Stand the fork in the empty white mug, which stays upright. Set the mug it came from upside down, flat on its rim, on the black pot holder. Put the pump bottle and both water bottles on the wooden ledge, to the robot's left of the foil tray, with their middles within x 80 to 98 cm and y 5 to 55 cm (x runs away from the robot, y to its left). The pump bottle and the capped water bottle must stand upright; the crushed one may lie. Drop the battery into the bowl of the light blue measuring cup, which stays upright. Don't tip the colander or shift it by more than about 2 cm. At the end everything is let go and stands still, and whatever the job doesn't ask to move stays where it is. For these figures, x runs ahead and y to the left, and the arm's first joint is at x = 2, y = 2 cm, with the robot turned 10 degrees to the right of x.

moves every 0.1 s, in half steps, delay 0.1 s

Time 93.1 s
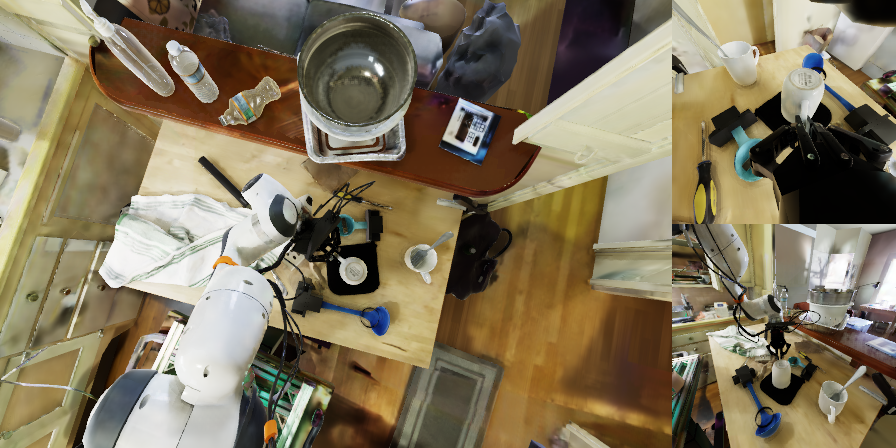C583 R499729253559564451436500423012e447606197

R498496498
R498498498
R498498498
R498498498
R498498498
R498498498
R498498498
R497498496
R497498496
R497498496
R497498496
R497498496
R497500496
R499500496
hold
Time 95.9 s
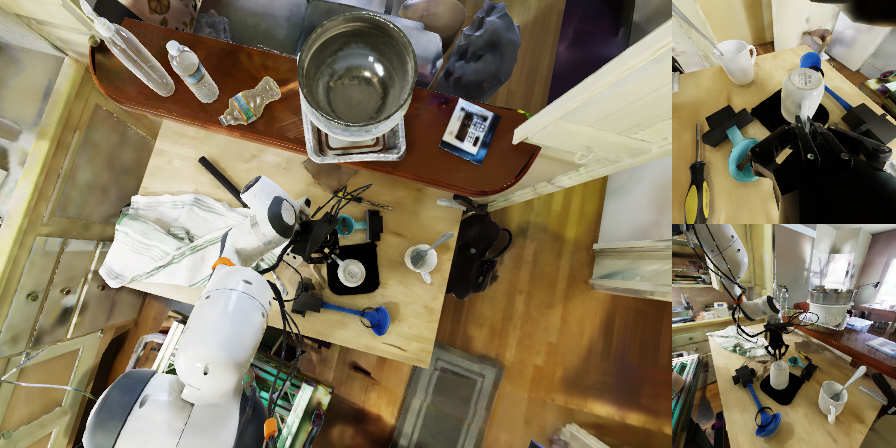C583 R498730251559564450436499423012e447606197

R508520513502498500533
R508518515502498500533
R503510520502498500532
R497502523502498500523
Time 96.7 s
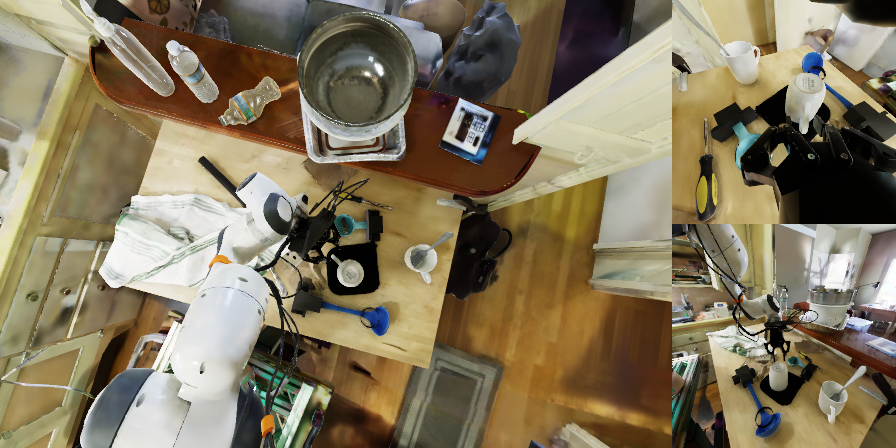C583 R495726256561563452437501422047e444605197

R441370529499502504540
R448360520499502506531
R461388510499502506523
R470418504497500507514
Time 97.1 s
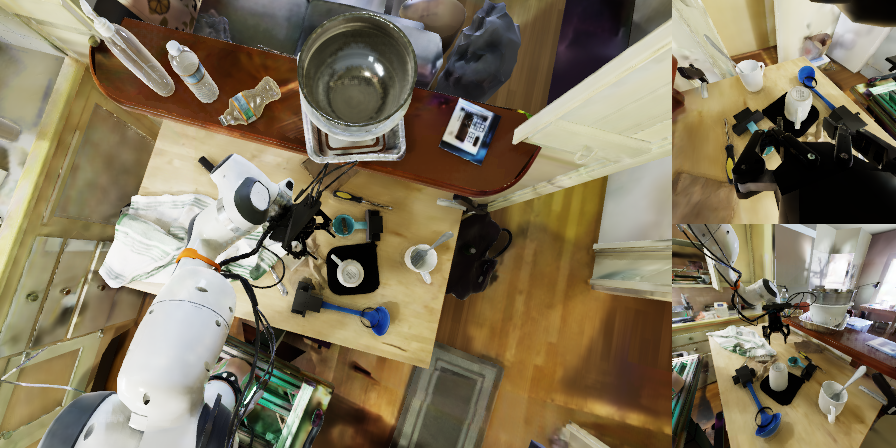C583 R488706260561563452437502422082e437600193

R480460501497500507505
R486490500497502507500
R490508499497502508500
R490514499497502508500
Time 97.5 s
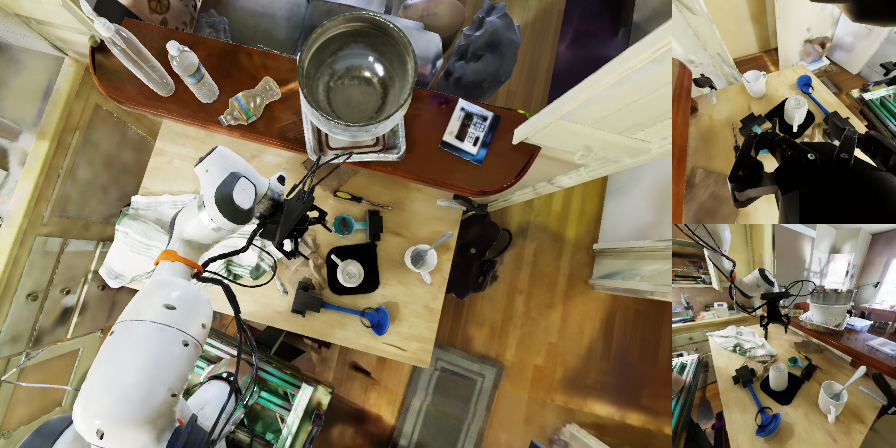C583 R487699260562563453438503422088e432597190

R490514499497502508500
R492514499497502508500
R494512501497502507500
R496510503
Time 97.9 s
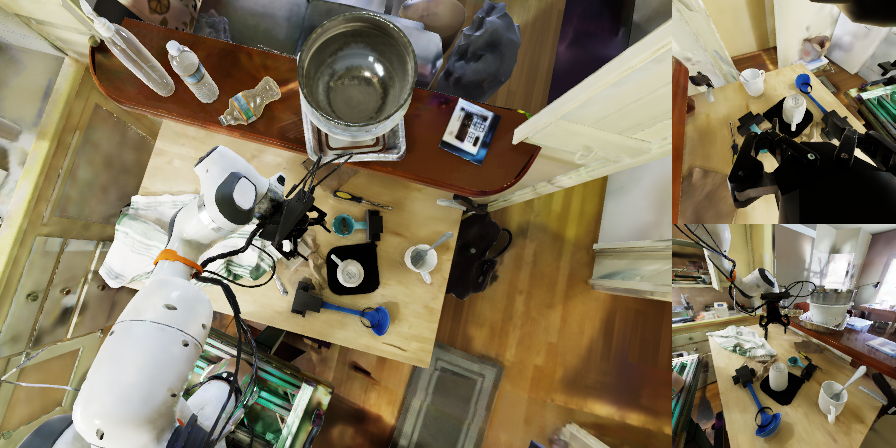C583 R486700260560564452437501422088e432597190

R501508504
R501504506
R503502506
R503500504
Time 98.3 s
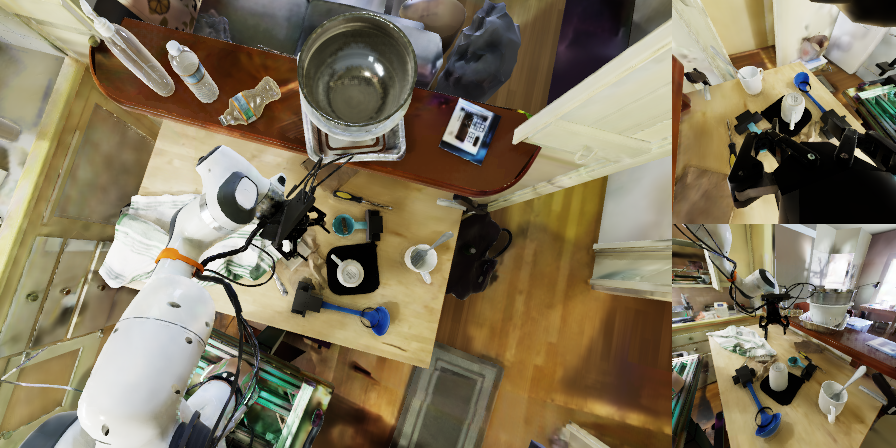C583 R486701260559564451437500422088e433597190

hold
hold
hold
hold
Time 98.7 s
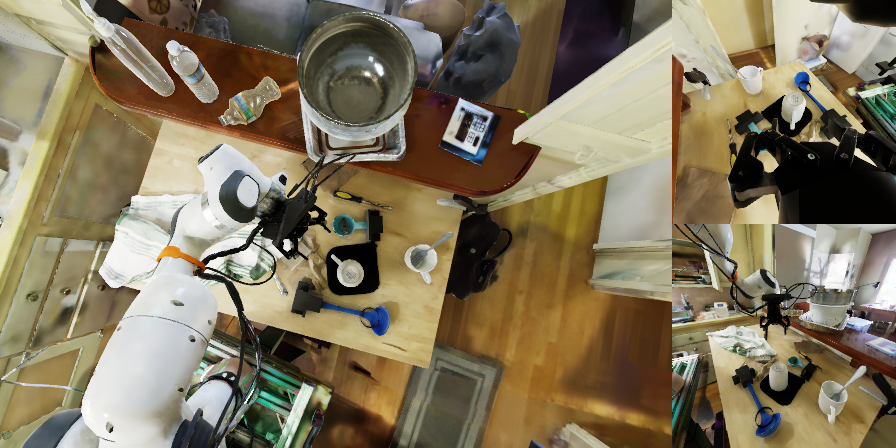C583 R486701260559564451437499423088e434598191

hold
hold
hold
hold
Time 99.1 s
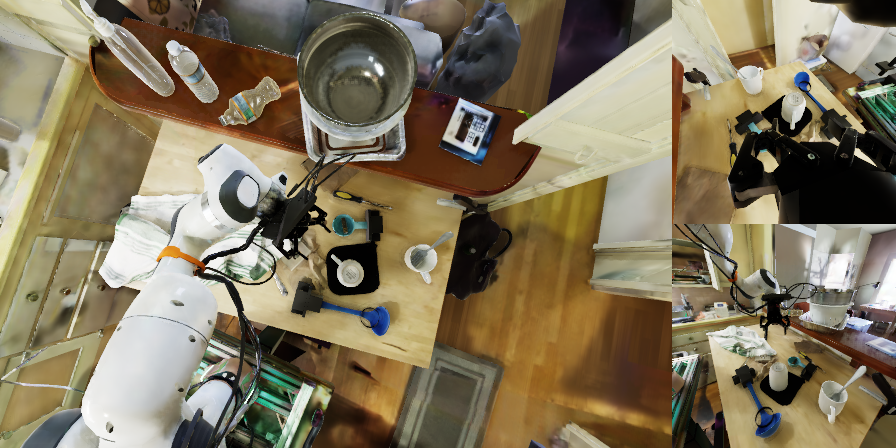C583 R486701260559564451437499423088e434598191

hold
hold
hold
hold
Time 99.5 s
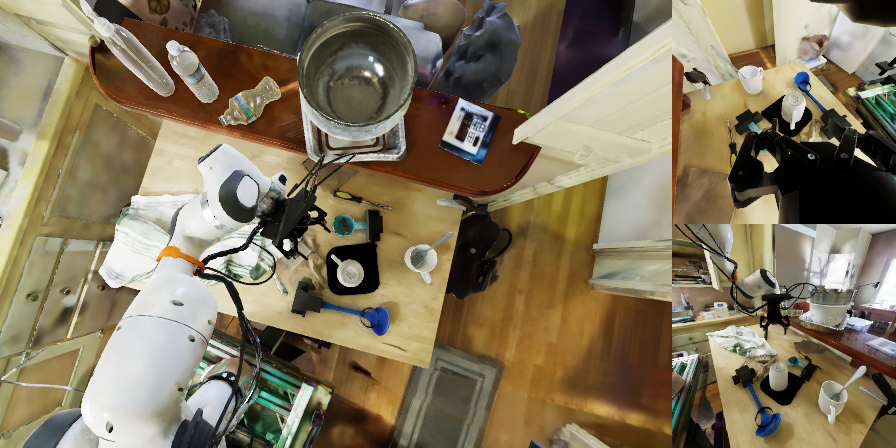C583 R486701260559564451437499423088e434598191

hold
hold
hold
hold
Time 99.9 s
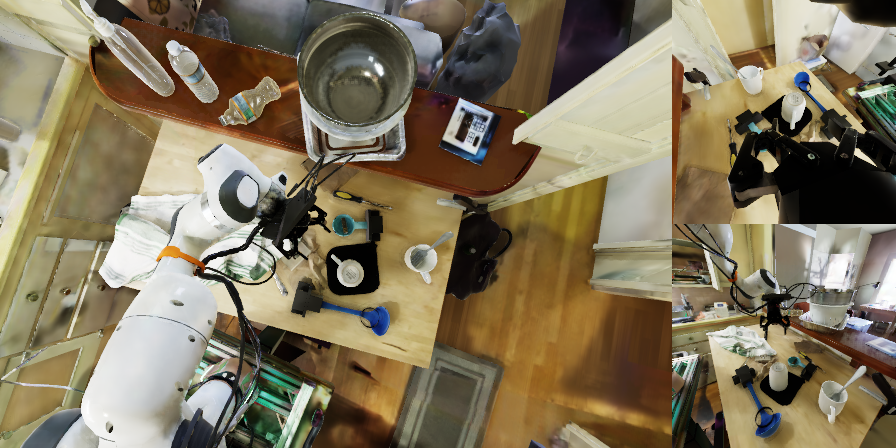C583 R486701260559564451437499423088e434598191

done
